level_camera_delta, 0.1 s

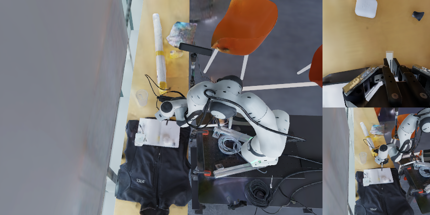R 57 1543 727, 8 95 31, 98 -1 -20, 15. Camera 1590, 0 89 45, 100 0 0

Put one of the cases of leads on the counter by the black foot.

R523499516500511501485
